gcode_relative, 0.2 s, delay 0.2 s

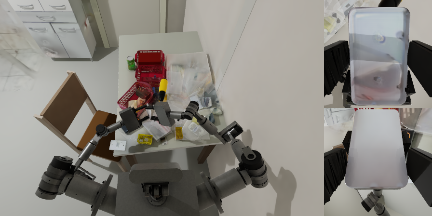R 446 30 229, 44 68 -59, -54 -33 -78, 67. L 475 54 199, 42 -90 9, 54 33 78, 67. Camera -148 -11 1242, 53 -3 -85, -4 -100 1

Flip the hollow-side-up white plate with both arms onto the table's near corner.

T1 G91 G1 X0.0 Y0.0 Z0.0 A0.0 B0.0 C0.0 S27.1
T2 G91 G1 X0.0 Y0.0 Z0.0 A0.0 B0.0 C0.0 S72.0
